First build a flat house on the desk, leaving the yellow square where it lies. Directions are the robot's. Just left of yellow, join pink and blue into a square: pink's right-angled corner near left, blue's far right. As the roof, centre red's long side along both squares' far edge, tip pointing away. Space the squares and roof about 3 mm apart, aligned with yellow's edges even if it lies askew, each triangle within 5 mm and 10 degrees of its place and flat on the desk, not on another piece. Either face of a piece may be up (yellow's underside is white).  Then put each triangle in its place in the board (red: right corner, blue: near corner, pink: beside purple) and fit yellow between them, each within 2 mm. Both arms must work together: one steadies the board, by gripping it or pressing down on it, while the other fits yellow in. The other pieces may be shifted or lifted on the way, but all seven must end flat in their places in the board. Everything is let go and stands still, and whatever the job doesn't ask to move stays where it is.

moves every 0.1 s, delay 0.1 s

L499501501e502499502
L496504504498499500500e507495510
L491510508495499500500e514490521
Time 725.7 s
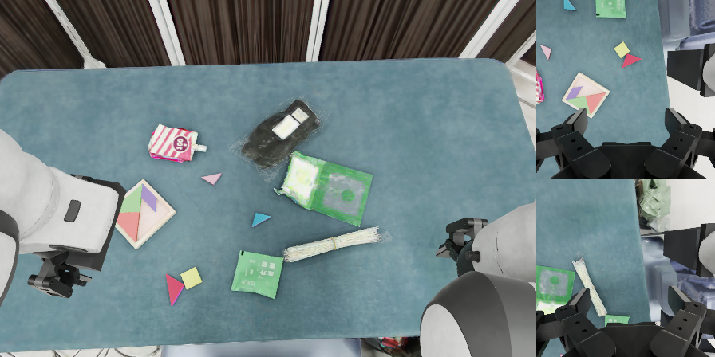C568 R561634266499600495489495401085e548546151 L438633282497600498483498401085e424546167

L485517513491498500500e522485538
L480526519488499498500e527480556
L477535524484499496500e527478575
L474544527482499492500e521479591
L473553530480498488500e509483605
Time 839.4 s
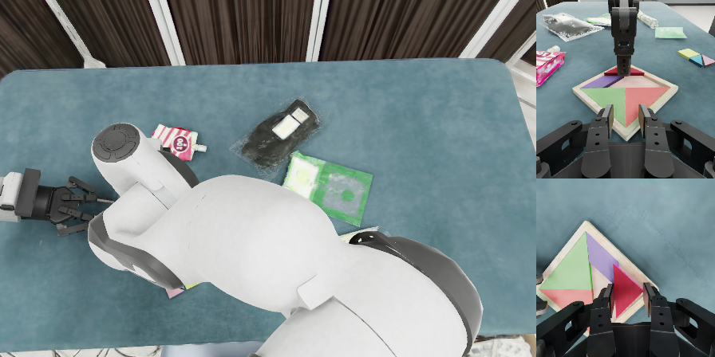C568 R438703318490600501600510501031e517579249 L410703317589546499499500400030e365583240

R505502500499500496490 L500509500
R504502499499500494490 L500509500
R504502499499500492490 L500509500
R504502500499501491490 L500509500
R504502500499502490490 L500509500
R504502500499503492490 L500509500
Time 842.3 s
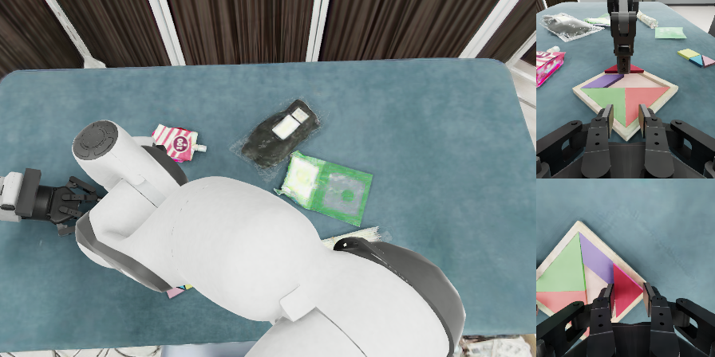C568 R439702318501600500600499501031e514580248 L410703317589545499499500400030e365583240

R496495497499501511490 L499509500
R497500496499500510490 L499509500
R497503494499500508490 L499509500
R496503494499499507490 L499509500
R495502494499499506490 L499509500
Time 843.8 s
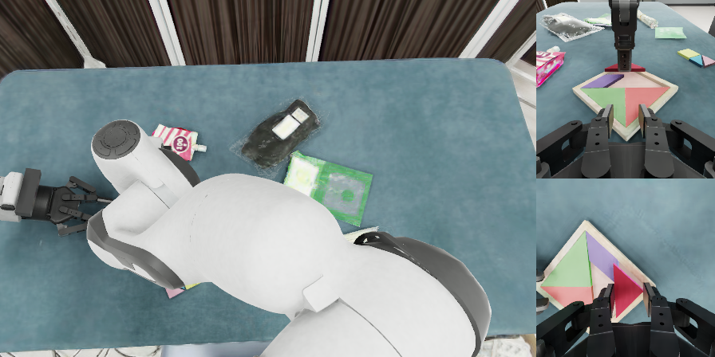C568 R439701317491600500600509500031e518578248 L410703317589545499499500400030e365583240

L499509500
L499509500
L499509500
L499509500
L499509500
L499509500
R500502501 L499509500
R500503501 L499509500
R500504501 L499509500
R500506501 L499509500
R499507501 L499509500
R499508502 L499509500
R499507502 L499509500
R499507503 L499509500
R499506503 L499509500
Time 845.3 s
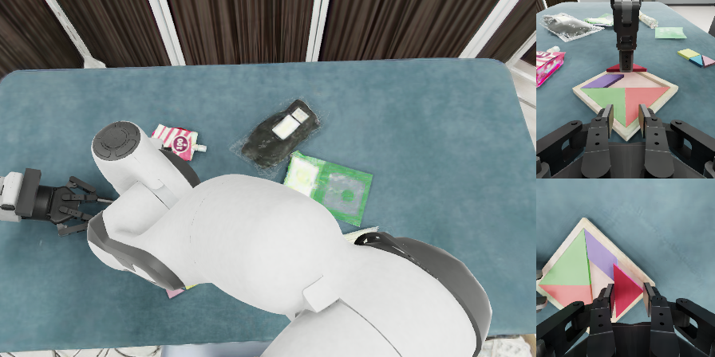C568 R439702317491600500600509500031e518578248 L410703317589545499499500400030e365583240

R498505504 L499509500
R498505504 L499509500
R498504504 L499509500
R498504504 L499509500
R499503504 L499509500
R499502504 L499509500
R498501503 L499509500
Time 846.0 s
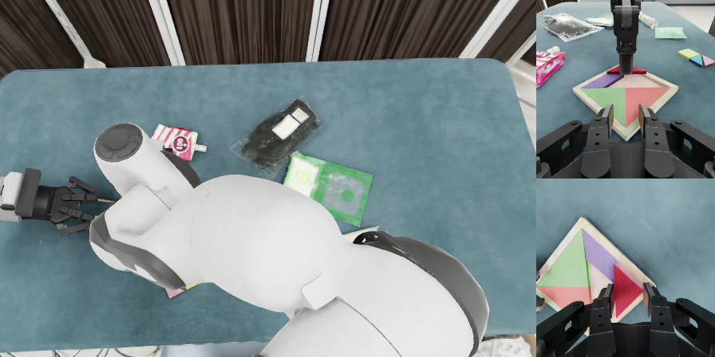C568 R439703317491600500600509500031e518578249 L410703317589545499499500400030e365583240

R498500503 L499509500
R498500502 L499509500
L499509500
L499509500
L499509500
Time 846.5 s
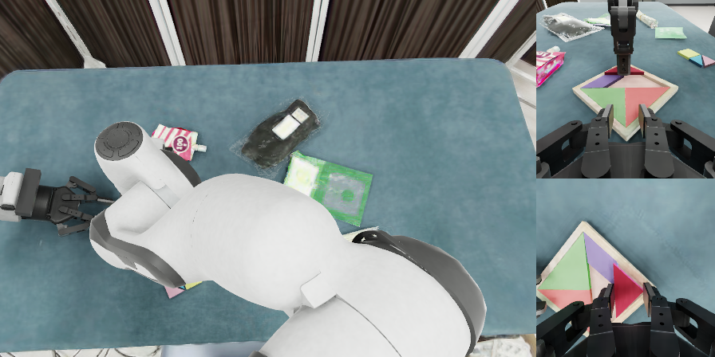C568 R438703318490600500600510500031e517579249 L410703317589545499499500400030e365583240

L499509500
L499509500
L499509500
L499509500
L499509500
R503500499 L499509500
R504500499 L499509500
R506500499 L499509500
R507500500 L499509500
R507500499 L499509500
R507500499 L499509500
R506501499500499498490 L499509500
R504502499500499496490 L499509500
R504502499500500494490 L499509500
R504502499500500493490 L499509500
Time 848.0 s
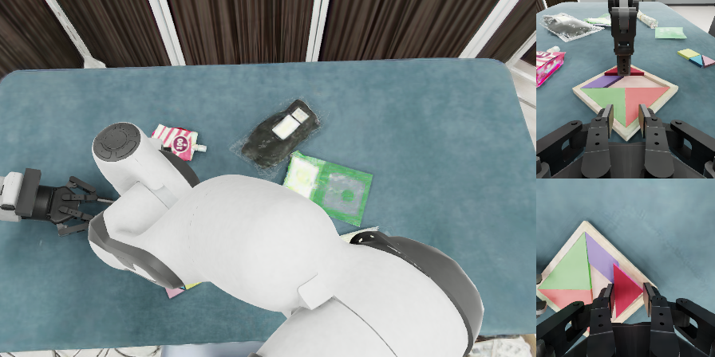C568 R438703318491600500600509501031e517579249 L410703317589545499499500400030e365583240

R504502500499501492490 L499509500
R504502500499502492490 L499509500
R504502501499502494490 L499509500
R505502501500502496490 L499509500
R505502501500502497490 L499509500
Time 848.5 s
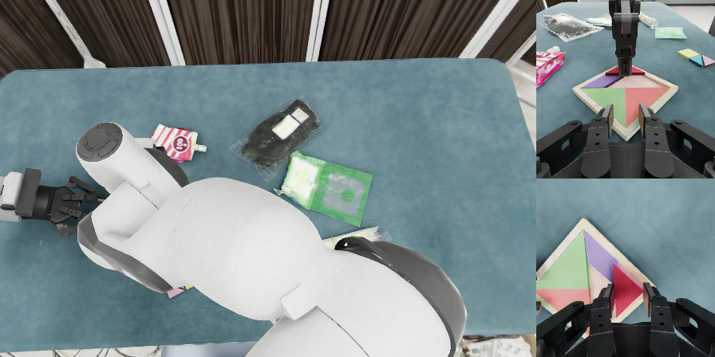C568 R438703317498600500600502502031e514580248 L410703317589545499499500400030e365583240

R505502501 L499509500
R505502501 L499509500
R505502500 L499509500
R504502500 L499509500
R503502500 L499509500
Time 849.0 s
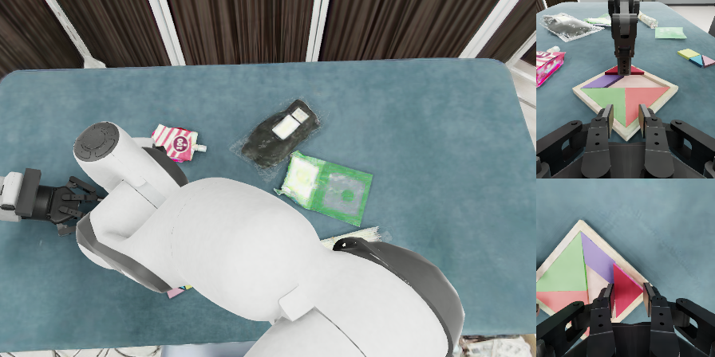C568 R439703318500600500600500501031e514580247 L410703317589545499499500400030e365583240

R503502500 L499509500
R502502500 L499509500
R502502499 L499509500
R501502499 L499509500
R501502499 L499509500
R501502499 L499509500
R501502499 L499509500
R501502499 L499509500
R501502499 L499509500
R501502499 L499509500
R501502499 L499509500
R500496499 L499509500
R500490499 L499509500
R500490499 L499509500
R499490499 L499509500
R499490499 L499509500
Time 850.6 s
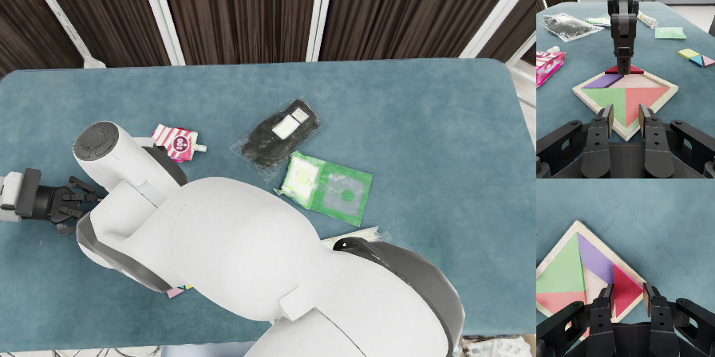C568 R440703318501600500600499500031e514580248 L410703317589545499499500400030e365583240

R499490499 L499509500
R498490499500500503490 L499509500
R497490499500500506490 L499509500
R497490499500500509490 L499509500
R496491499499500512490 L499509500
R495492498499500511490 L499509500
R495494496499499509490 L499509500
R495494495500498507490 L499509500
R494494494500498507490 L499509500
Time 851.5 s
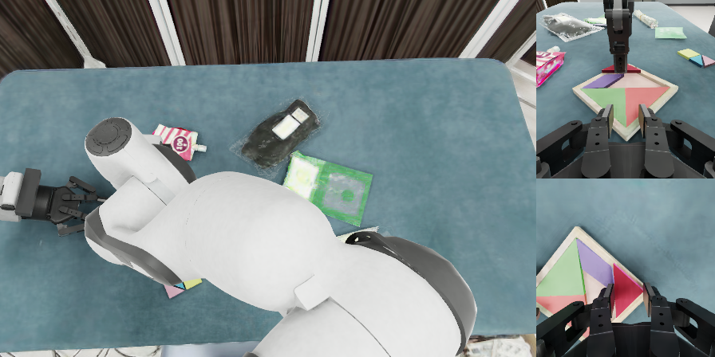C568 R440703319496600500600504499031e516580249 L410703317589545499499500400030e365583240

R494494494500498506490 L499509500
R494494494500498506490 L499509500
R494494494500499506490 L499509500
R494494494500499506490 L499509500
R495494494500499505490 L499509500
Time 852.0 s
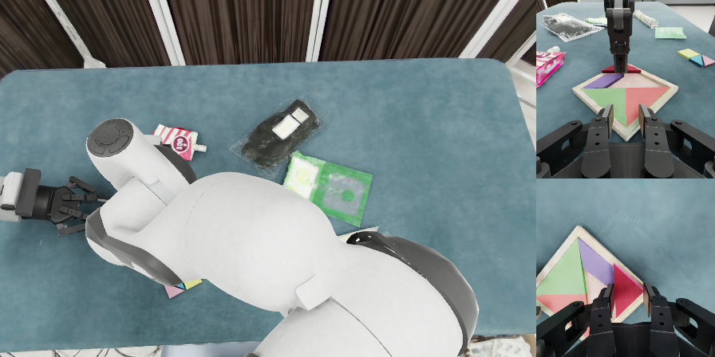C568 R439703319495600500600505499031e517579249 L410703317589545499499500400030e365583240

R497495496500499504490 L499509500
R499495498 L499509500
R500495500 L499509500
R501496502 L499509500
R500498502 L499509500
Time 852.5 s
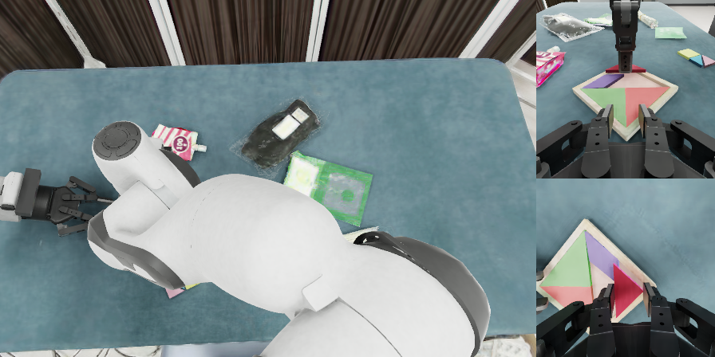C568 R438702317490600500600510500031e518578248 L410703317589545499499500400030e365583240

L499509500
L499509500
R499502500 L499509500
L499509500
L499509500
L499509500
L499509500
L499509500
L499509500
R499502500 L499509500
R499503500 L499509500
R499505500 L499509500
R499506501 L499509500
R499506501 L499509500
